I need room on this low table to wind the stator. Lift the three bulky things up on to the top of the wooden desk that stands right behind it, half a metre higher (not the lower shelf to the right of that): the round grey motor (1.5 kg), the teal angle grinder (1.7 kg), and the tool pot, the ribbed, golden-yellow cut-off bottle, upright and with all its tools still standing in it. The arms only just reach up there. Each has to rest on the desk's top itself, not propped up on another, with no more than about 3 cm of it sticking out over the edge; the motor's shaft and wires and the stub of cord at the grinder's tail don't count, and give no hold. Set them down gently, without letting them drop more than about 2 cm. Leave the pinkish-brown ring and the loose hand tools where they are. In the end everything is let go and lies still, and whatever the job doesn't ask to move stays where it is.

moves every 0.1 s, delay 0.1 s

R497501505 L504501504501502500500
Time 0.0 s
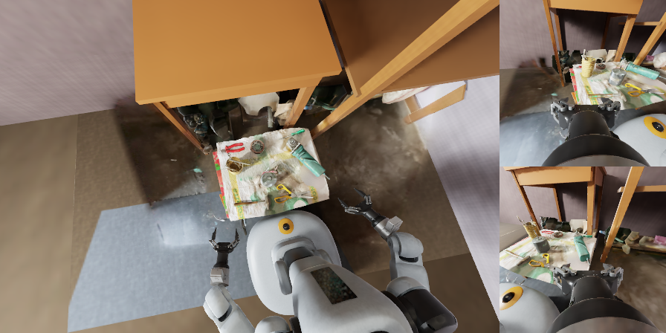C578 R627720262459556572588501548102e655682117 L471724220502557582600496500102e522690085

R494502509501498500500 L509502509502503500500
R489503517501497500500e525503519 L517503516503506500500e478492493
R486504523501496501500e530505527 L522504521504508501500e469490492
R481506525501495500500 L527508521503510500500
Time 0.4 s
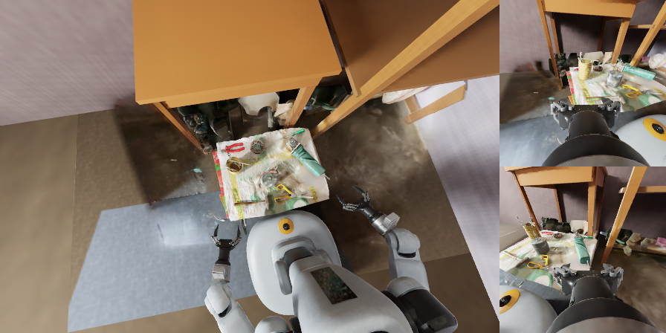C578 R623721268457555572586501551102e660685123 L476724226507554584600498492102e517689085

R482506526501496500500 L528507522503510499500
R481504527501495501500 L527505523504509500500e475504506
R482504528501495501500e523509537 L527505523505509499500e474503506
R482505528501496500500e524506538 L528507522504509499500
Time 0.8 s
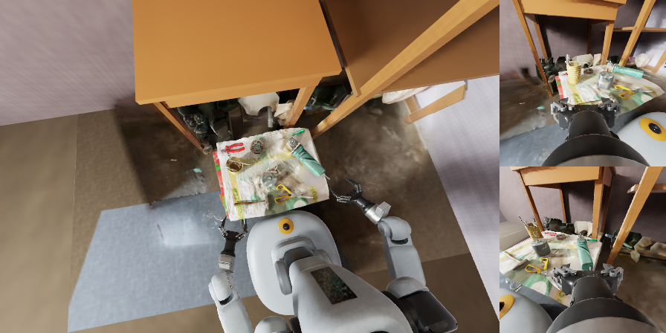C578 R617723277453554570583501555102e666690134 L485726234517550585598499481102e508690086

R482506526501496499500 L527507523504509499500
R481505526500496500500 L528505523504509499500
R482505527500496500500 L527506523504509499500
R482504528500496500500e516502542 L527506523504509498500
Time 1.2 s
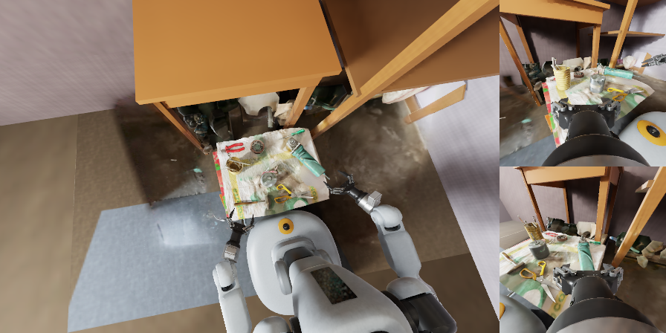C578 R609726288448553567580501561102e674693151 L497728244530544585595499467102e500694092

R482504528500496499500e518498544 L527506523504508498500
R482505527499496498500 L527506523504508499500
R481504527498496498500 L527506522504508499500
R483503525498497498500e508498543 L525507522503507499500
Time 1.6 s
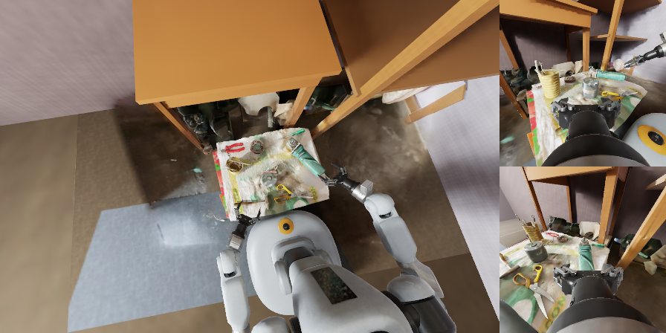C578 R602728299446556563576501564102e678694167 L508730252540538583590500457102e496700100

R485501522499497498500e511493539 L523507521503506498500
R491503513499498498500 L515504514502504499500
R494502509 L510504510501503499500
R495503507499500499500e509489517 L510503510
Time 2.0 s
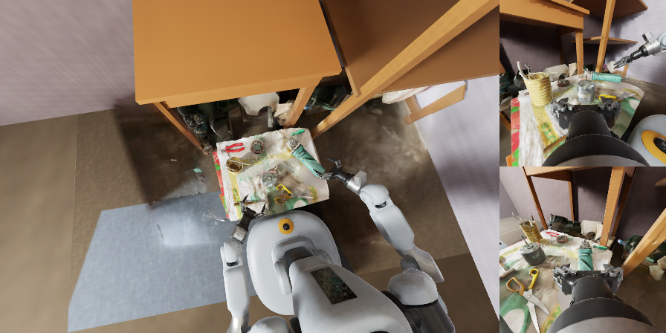C578 R598728305445558561575500566102e681693179 L514733258545535582588500452102e494704107

R495503507499499499500e513485520 L509503509
R497504506499499497500 L508502508501501500500
R496505506 L506503507
R495504506e508489516 L506503507500501500500
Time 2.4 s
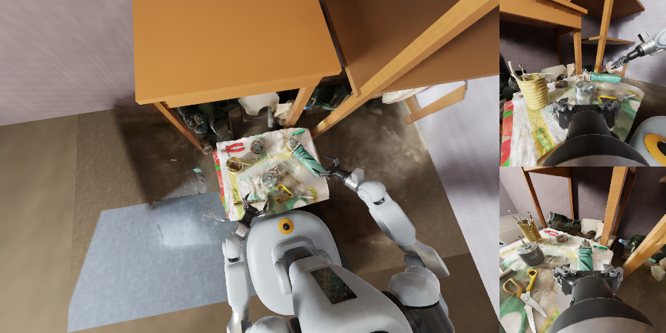C578 R596730307446559560574500567102e683689184 L517734262547535581587500450102e494706110

R498504504e513483515 L504501505
R500505503499499498500 L503501505
R498505503 L503502505
R498504504e507489511 L504502505
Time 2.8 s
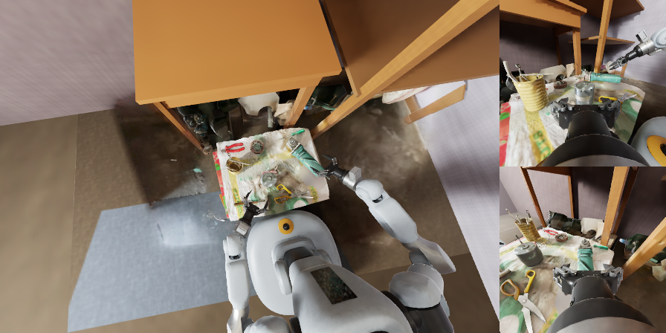C578 R595731309446560559574500567102e686685188 L518734264547535581586500450102e494707112

R498504503e510485511 L504502505
R500506502 L504502505500501499500
R499506502 L504503505
R500503502e506489508 L503502503
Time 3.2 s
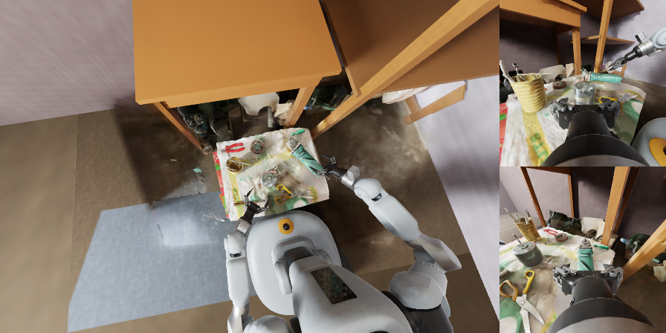C578 R594733309446560559574500567102e688683191 L519735265548535581586500449102e494708114

Re507489507 L502500501
hold
hold
hold
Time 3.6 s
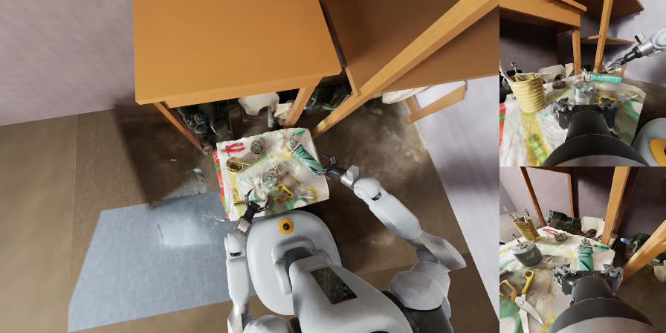C578 R594733310446560559574500567102e689681193 L519735266548535581586499449102e494709115

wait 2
R499505501501500501487 L504501505
R497509502501500501487 L507503510
R495519503501500502490 L511508518
R492522505502500503500e495505505 L514510524
R494522505502500502500e496504506 L516511527
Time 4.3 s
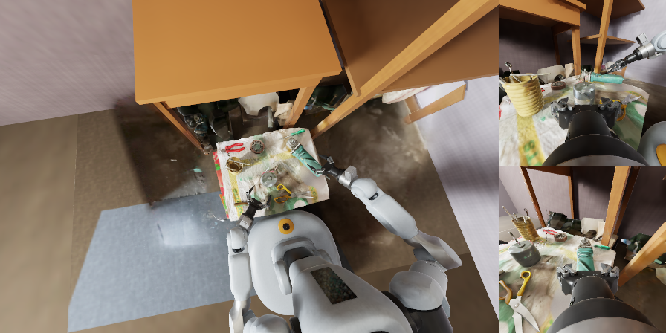C578 R592738312445557561574501567089e687683193 L523737272548534581586500449102e495711120

R496517504 L515511525
R498510503 L510508515
R497506502501500501500 L507506510
R497506502 L506506510e494501509
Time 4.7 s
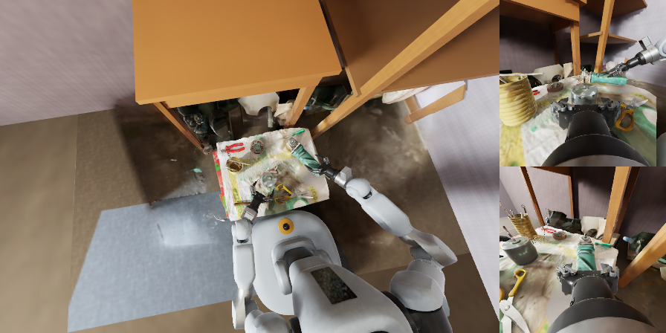C578 R591743313444556562574500567089e686684194 L528740279548534581586500449102e497714127

R497508501 L506505510e492500509
R497508502501500501500 L505505508
R497507503 L504505507
R498508502500500501500 L504505507
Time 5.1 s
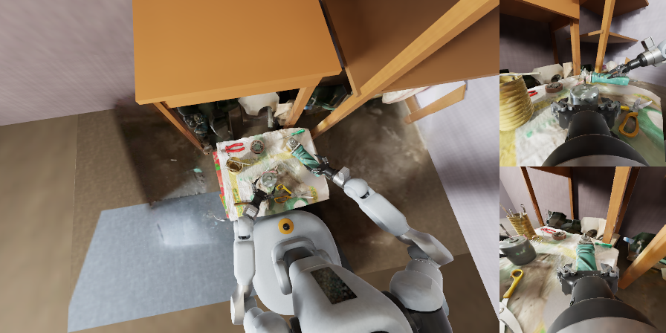C578 R590746314444554563574500567089e684686195 L530742283548534581586500449102e495715131

R498504501 L503503504
R499504501 L502502504e493499503
R498504501501500501500 L502502504e491498504
R498505502 L503503504
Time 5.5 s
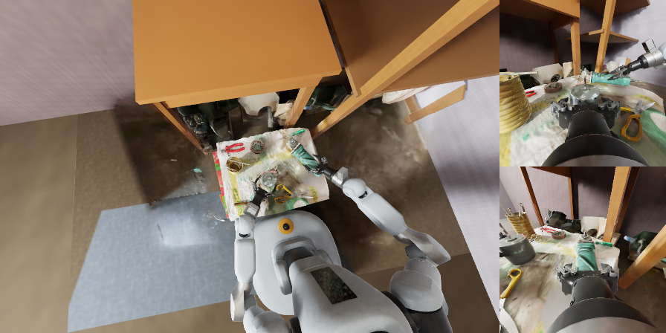C578 R589747315443553563574500567089e683687195 L531743285548534581586500449102e495715133

R498506501 L503503504
R498505501 L502503505
R498504502501500501500 L502503505
R498502501 L502502503
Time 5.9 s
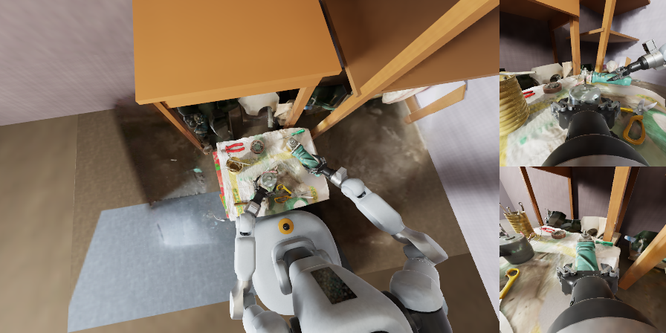C578 R589749315443552564574500567089e682688195 L532744286548534581586499449102e494716134

R499502500 Le495499500
Le495498499
hold
hold
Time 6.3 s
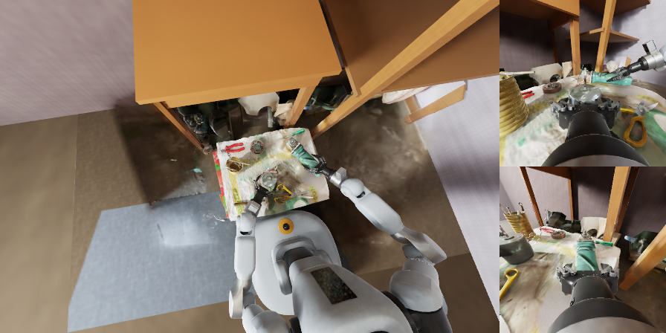C578 R589749315443552564574500567089e682689195 L533744287548534581586499449102e493715135

hold
hold
R500500500500500500460 L499500500500500500460
R500500500500500500460 L500500500500500500460
R500500500500500500460 L500500500500500500460
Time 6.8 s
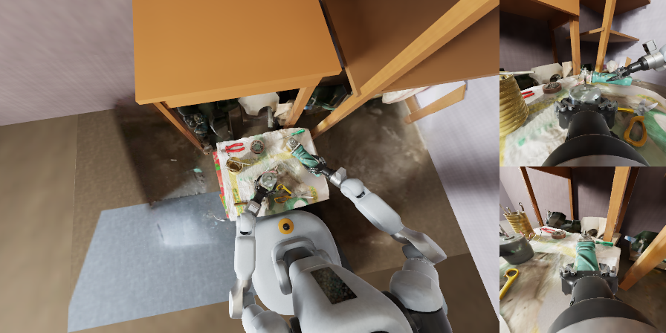C578 R589749315443552564574500567067e682689195 L532744287548534581586500449092e493715135

R500500499500500500460 L500500500500500500460
R500500499500500500460 L500500500500500500460
R500500499500500500460 L500500500500500500460
R500498499 L500497500
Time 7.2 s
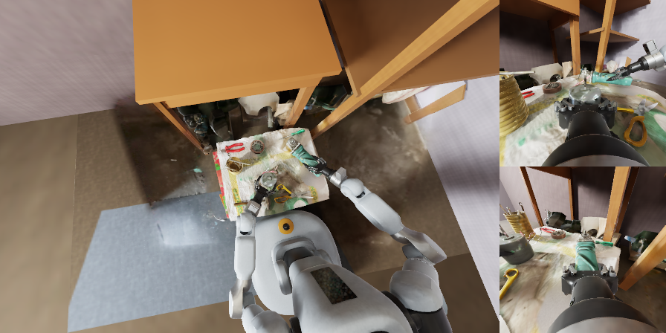C578 R589749315443552564574500567067e682688195 L532744287548535581586499449092e493715135

R500495500 L500495500
R499489500 L500488500
R499484500 L500481501
R498474502 L500470504
R496465505503499502490 L500459507504501499490
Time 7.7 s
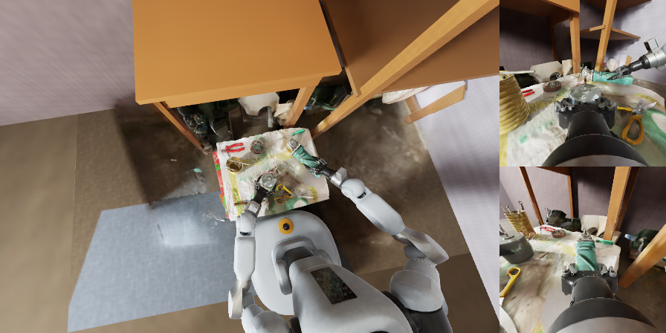C578 R590749313444555562575501567067e683687195 L532744285547539579586498449092e492715135

R494452509505499503490 L500446512506501499490
R492442513506499503490 L499439515506501499490
R491435515506499503490 L498434519506502499490e485499524
R490432515506499504490 L497431522507503499490e482498530
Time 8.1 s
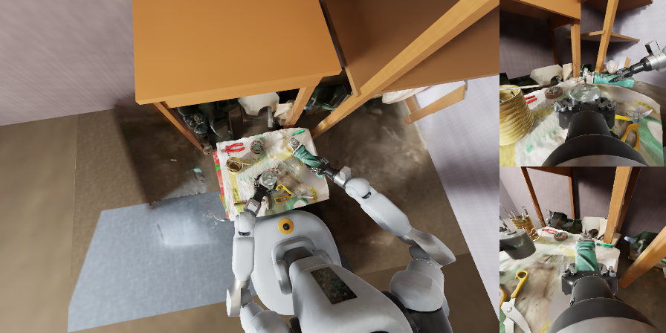C578 R589741312443556560574502567067e686684195 L531732288549538578586497448092e490715139

R488424516508498505490 L495428526507504499490
R488421517509498505490 L496427527506504499490
R487419516509497505490 L493426531507503499490
R487419515509497505490e507480517 L492425532507503499490
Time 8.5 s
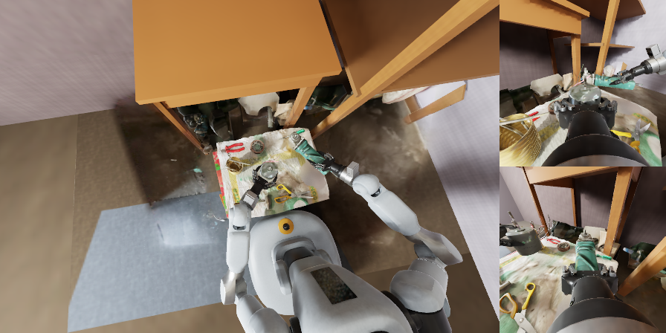C578 R586719315440552560572502569067e688679199 L529709298553536577583498444092e480711155

R487418514509497506490e508478518 L492428530506503499490e454470546
R487419514509498505490 L490430530505503499490e433451542
R487421511509498506490 L490434529505503502490
R488418511510498507490e505481515 L492435528504502501490
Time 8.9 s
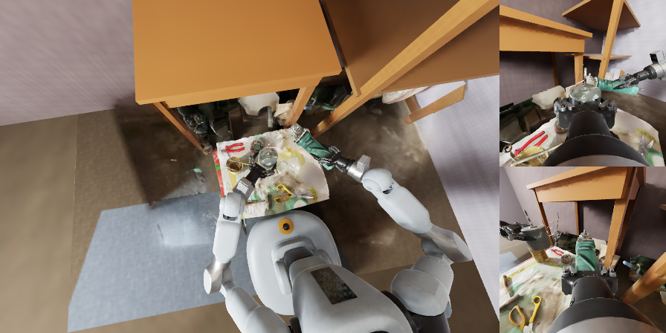C578 R582698318436547561570503572067e690673204 L526687309556534575581497441092e463698171

R490417511511498507490e506477516 L493433528504502500490e460443536
R491419511511499506490 L491432528505501501490
R489421510510499507490 L490431529505500501490
R489420510510499507490e498487518 L492430527504500500490e479442530
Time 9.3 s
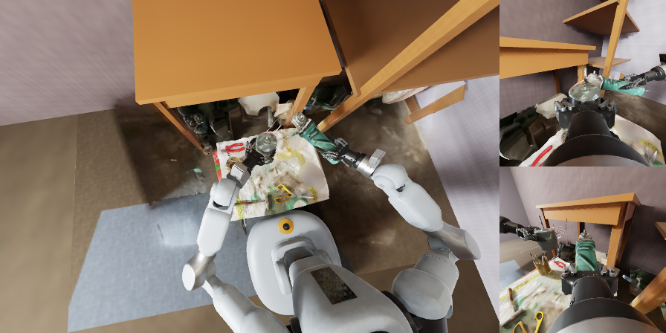C578 R580679320433540562568502573067e691668208 L523670317557534575580497440092e451680183

R490417513510500507490e498485521 L490430527504499500490
R492418515510500507490 L489430528505499500490
R492421517509501507490 L490430528504498500490e493443524
R492423521509502506490 L491430528504498500490e495440523
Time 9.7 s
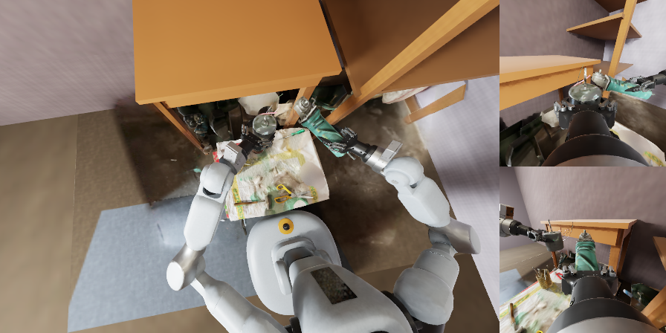C578 R576658324430533564568502573067e689665216 L519650327557534575580497441092e446660193

R493427525509503506490e490480530 L490431528505497500490
R494430526508503505490 L489431530505496500490
R496441525507503504490 L493440525504497499490e506456517
R497446523506503504490 L494447522504497500490
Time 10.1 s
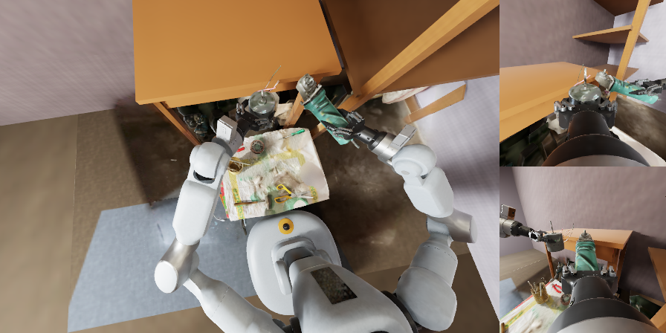C578 R573640332431527567570502571067e685660226 L516631338553535577583498444092e446642201

R497457516505503503490e496476516 L495459517504497499490
R499463513505502502490e499479511 L498465512504498499490
R501468507505501502490 L501474505504500499490e501483501
R502470504505501503490 L502477501504500499490e499488499
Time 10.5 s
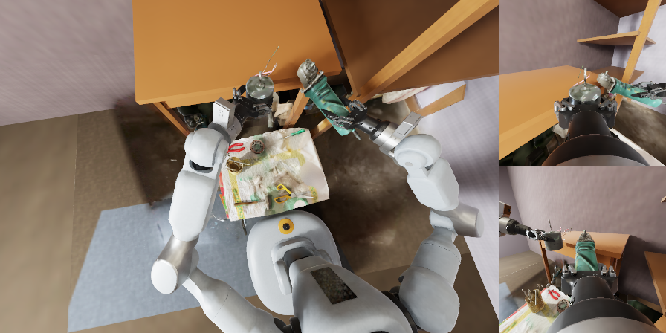C578 R572633338433527569572501570067e683654232 L514623345550535579585499447092e448633205

R502472501505501503490 L502478500504500499490
R502475501505501503490 L502478500504501499490
R501474501505500503490 L503478499504501498490
R501474500505500504490 L502478499505500498490
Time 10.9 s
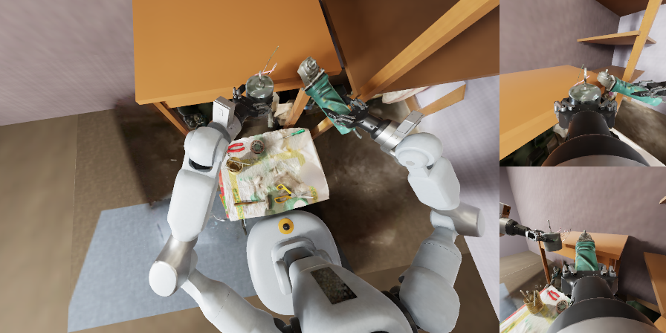C578 R572632339433526569572500569067e683653232 L513623345550535579585499447092e448631205

R501478500504500503490 L503481499504501499490
R502486501 L502488499
R501494500 L500494501
R500498500 L499498501
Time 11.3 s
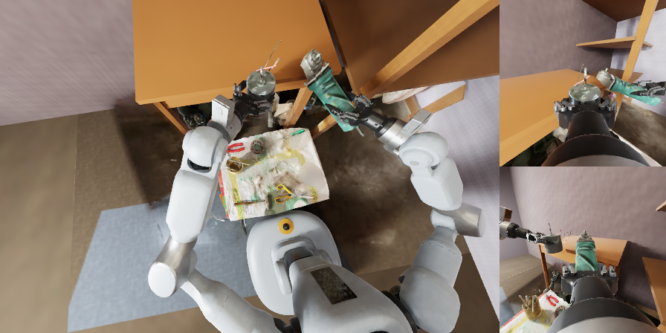C578 R572627339432522570572500569067e683653233 L514618344551532580584500447092e448630205

hold
hold
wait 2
R500497503 L500498501
R499495506500501500490 L499496503500499500490
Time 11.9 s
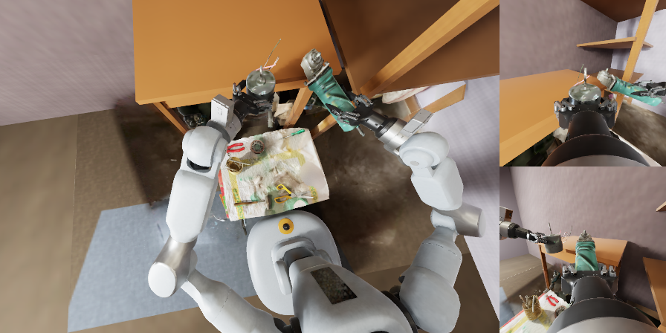C578 R572626339432522570572500570067e682652233 L514618345551531580584500446092e449629205

R498490513500503500490 L498492507
R496487518499503500490e493483513 L497490509500498500490e503478501
R495485525499504500490e489480518 L495488513500497500490e505473502
R495483531500505499490 L492489517500496502490
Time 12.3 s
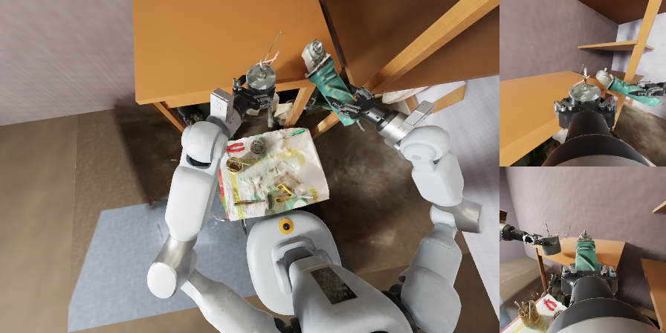C578 R571622344434522572574501567067e679650237 L514614347550530581585499448092e450626207

R495484534500506499490 L490490523499495501490
R494488534499505499490 L491490524499495500490
R494491535498506498490e482474519 L491492525499496501490e517477512
R496493536497506497490e481471518 L489495526498495501490e518474511
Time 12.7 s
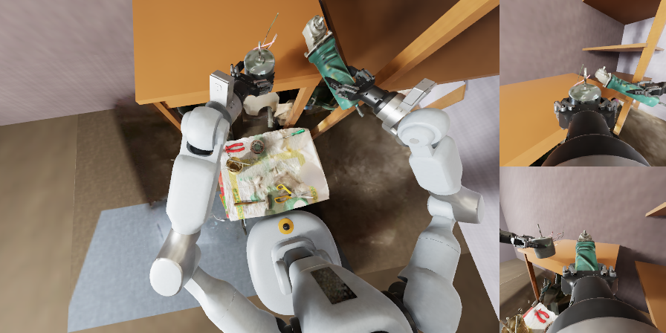C578 R569616357440522577579501561067e672643245 L512609356546530583588499452092e455619211

R496493537498507497490 L488497527498495502490
R496492537497507497490 L488498528499495501490
R495497536496507497490e475468516 L488501528499495501490
R497498536496507496490 L487503528499495501490
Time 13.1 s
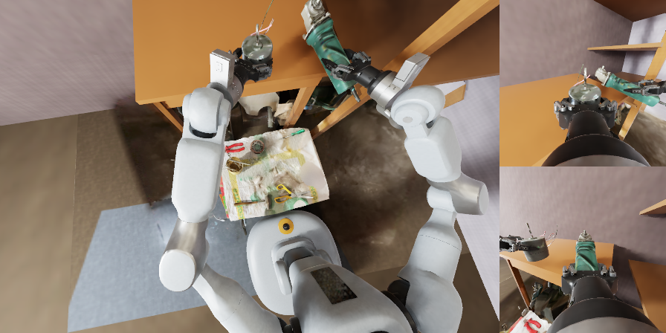C578 R566614373449529581585501553067e661631253 L510607368541532585590500457092e465612218

R498497538495508496490 L488506527499495501490
R499497538494508496490e466458511 L488508526499495500490e527490515
R499499537494508494490 L489511522498496501490e525492513
R500499538494509494490 L488513519498496502490
